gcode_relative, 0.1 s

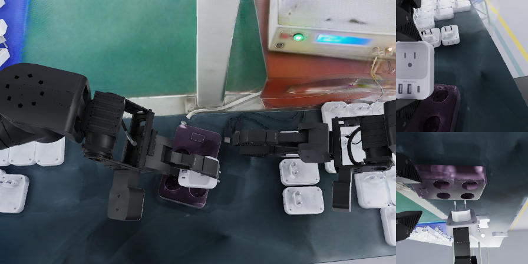R 362 -93 104, 14 89 -43, 10 42 90, 45. L 303 -5 118, -6 -62 -79, 16 77 -62, 82. Camera 168 3 757, 32 -1 -95, -3 -100 0

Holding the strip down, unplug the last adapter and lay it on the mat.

T1 G91 G1 X-2.8 Y-3.4 Z4.0 A1.4 B-0.2 C0.5 S45.6
T2 G91 G1 X1.5 Y-1.6 Z2.1 A-3.0 B0.4 C0.4 S40.1
